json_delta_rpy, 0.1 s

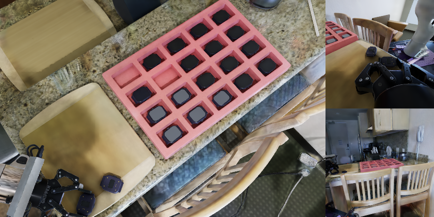R 339 173 33, -21 -85 -48, -97 24 0, 61. Camera 308 -38 848, 35 0 -94, 0 -100 0

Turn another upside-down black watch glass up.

{"arm": {"position": {"x": 1.2, "y": 0.1, "z": 7.6}, "rotation": {"roll": 1.5, "pitch": -0.2, "yaw": 0.0}, "grip": 0.56}}
